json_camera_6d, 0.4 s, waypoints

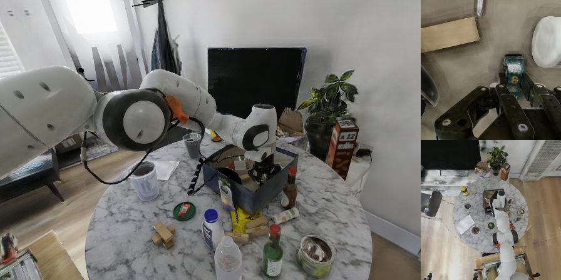R 223 185 818, 12 87 47, 99 -13 -1, 26. Camera 587, -8 -88 -47
{"arm": {"position": [0.223, 0.185, 0.818], "rotation": [-0.050, -0.467, 0.883, 0.991, -0.130, -0.013], "gripper": 0.026}}

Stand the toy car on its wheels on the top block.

{"arm": {"position": [0.155, 0.137, 0.740], "rotation": [-0.120, -0.456, 0.882, 0.988, -0.143, 0.060], "gripper": 0.000}}
